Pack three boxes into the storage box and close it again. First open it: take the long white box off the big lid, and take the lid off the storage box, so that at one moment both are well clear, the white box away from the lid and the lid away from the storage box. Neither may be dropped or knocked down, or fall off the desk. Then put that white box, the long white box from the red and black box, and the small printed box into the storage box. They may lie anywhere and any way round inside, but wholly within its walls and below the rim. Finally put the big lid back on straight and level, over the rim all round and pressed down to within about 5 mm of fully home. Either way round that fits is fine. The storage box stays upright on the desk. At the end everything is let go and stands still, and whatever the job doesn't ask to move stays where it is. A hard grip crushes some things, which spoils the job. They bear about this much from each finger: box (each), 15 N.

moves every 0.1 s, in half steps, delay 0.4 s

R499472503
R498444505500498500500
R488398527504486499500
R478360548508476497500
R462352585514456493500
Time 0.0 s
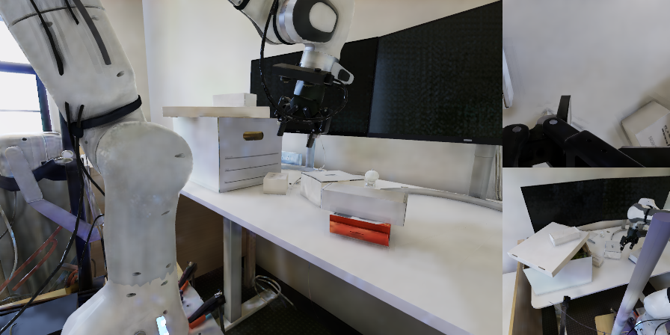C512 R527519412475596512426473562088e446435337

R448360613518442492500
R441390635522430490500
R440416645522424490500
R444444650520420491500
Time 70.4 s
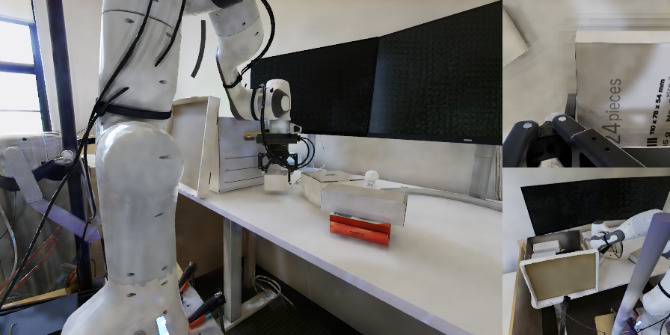C512 R524559465502600501403502522079e472441370

R496484499
R498486501
R499492503
hold
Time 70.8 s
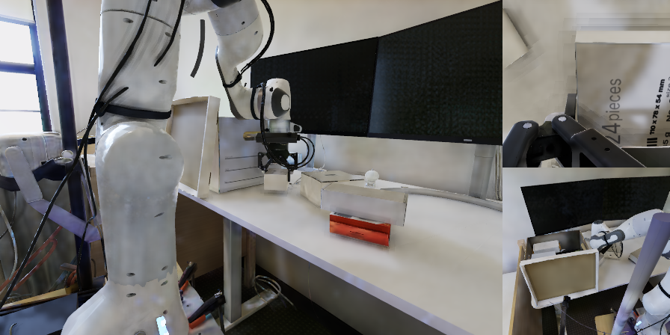C512 R523558465501600500403501523079e472441370

hold
R500504500
R500504500
R500504500
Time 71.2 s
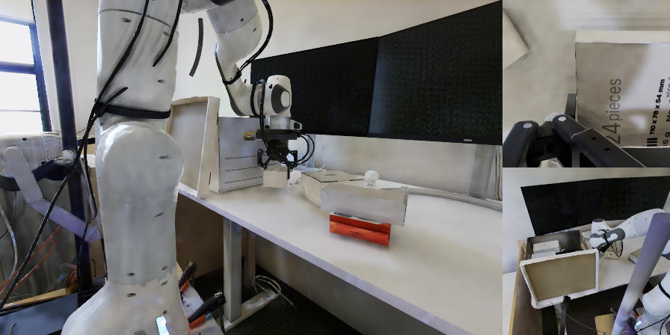C512 R523556465500600500403500522079e471440369

R500504500
R500504500
R500504500
R500504500
R500504500
R500504500
R500504500
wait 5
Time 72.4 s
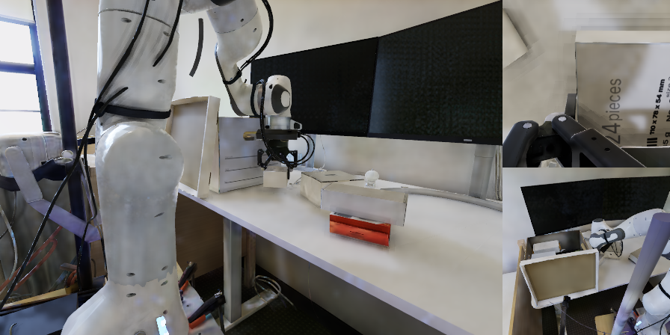C512 R523556465500600499402500522079e471440369

R501470497502502499500
R502440495502504499500
R505390477503516501500
R507348459503526501500
R508322438503542501500
R508314423503552501500
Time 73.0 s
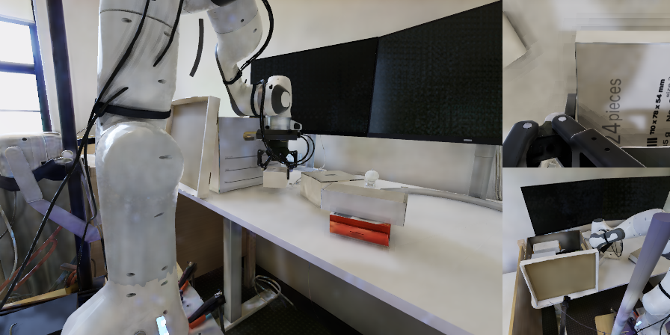C512 R523556465499600500403499523079e470440368

R502324419503562501500
R497336418505568502500
R492354429505572502500
R491368436504574505500
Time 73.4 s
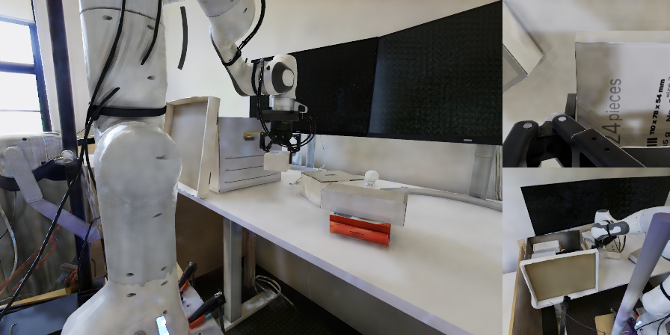C512 R524538461497600502407496535079e463437363

R483382451502574506500
R479390463502574506500
R470400487501574504500
R463408502499574504500
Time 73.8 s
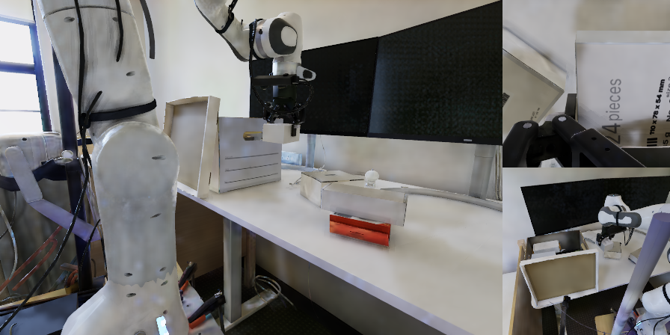C512 R524512449496600506426493566079e450435354

R449420530497576503500
R438428553495576504500
R427442584492574503500
R421452608491574503500
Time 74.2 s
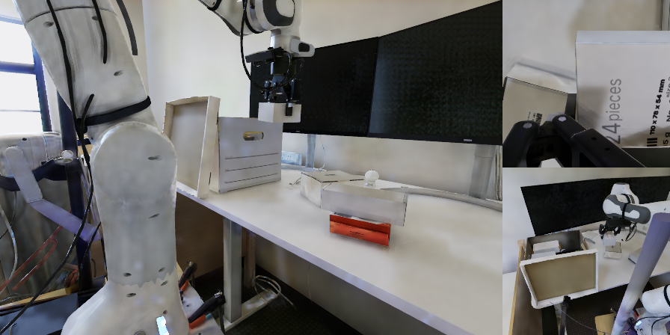C512 R520497446496600509454490588079e443435351

R421466628489574504500
R428476641487572505500
R435482649485572505500
R441486655486572507500
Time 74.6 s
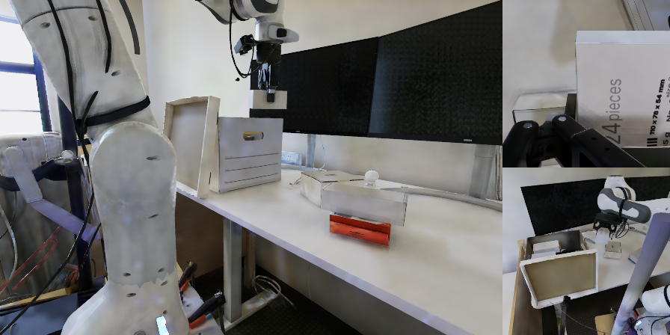C512 R510489454499600509483491598079e442436352

R455486651486574509500
R465488643489574510500
R482504627489576512500
R494520612489578512500
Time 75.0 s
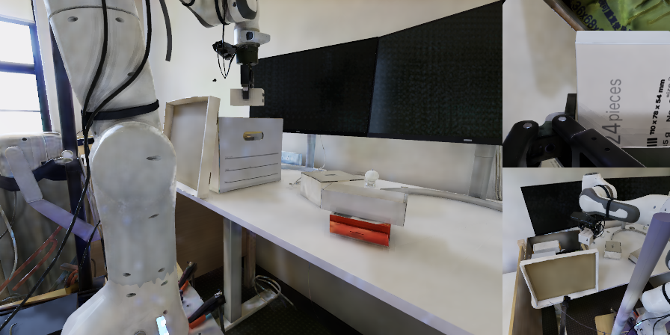C512 R495486473502600503517497598079e451437362

R505568587491572511500
R510612566490566508500
R514646542492550503500
R514662529496536499500
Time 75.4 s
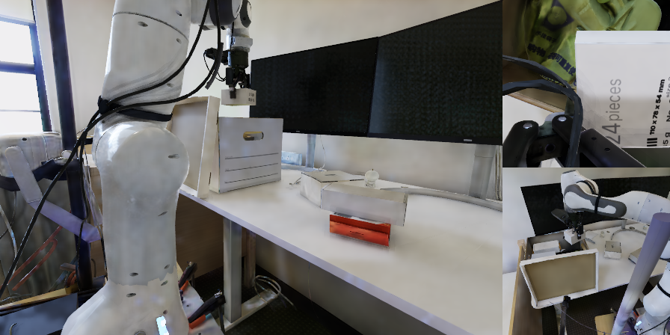C512 R487485492499600498550502587079e469443378

R506646513497522497500
R502624499499516496500
R502588493501512496500
R504562492501510496500
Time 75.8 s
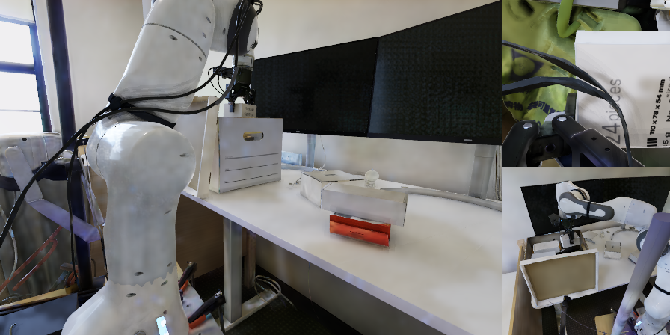C512 R488504502492600494572510568079e476451389

R505534490501508496500
R505516490501508496500
R506506492502508495500
R506502492502508495500
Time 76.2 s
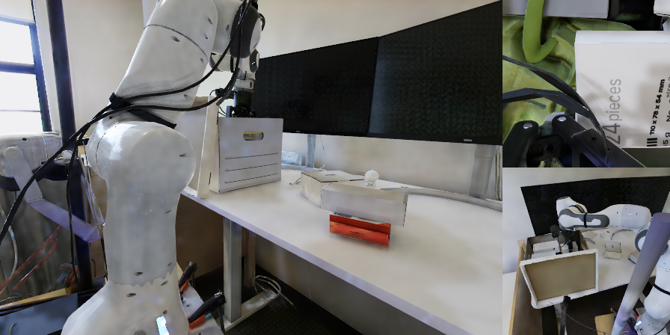C512 R487521503491599493575511566079e477452389

R506502492502508495500
R505502490501508496500
R505502490501506496500
R502502493
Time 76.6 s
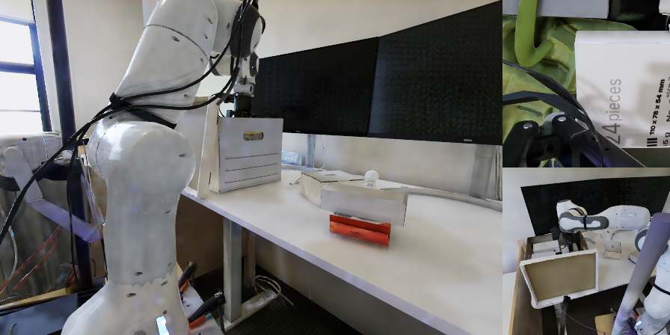C512 R487522503491599493575511566079e477451389

R501502496
hold
hold
R499502504
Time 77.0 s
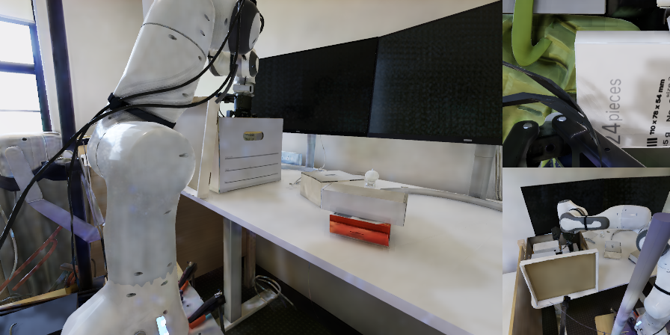C512 R488522502493600494577509563079e477450388

R499500504
R499500504
R498500505
R498500505
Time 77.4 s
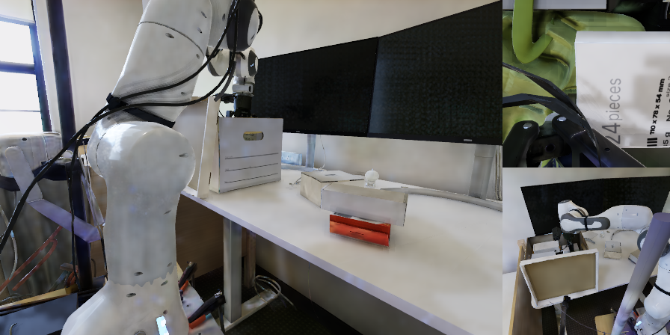C512 R488523501494600494577509563079e476450387

R498500505
R498500505
R499500504
R499500504
R501500504
R501500504
R501500504
R501500504
R499500504
R499498504500500500510
R501498504500500500510
R503466503500500500506
R505434502
R509384490
R514346478498498501500
R533340442499492498500
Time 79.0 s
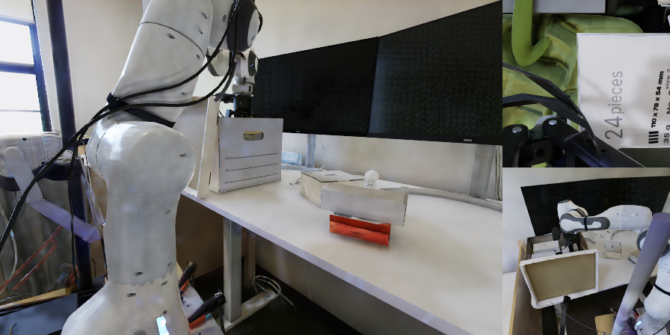C512 R488522503494600495577508563088e476450387

R553350408501488497500
R574392365501484496500
R589428334502482493500
R596476311501480489500
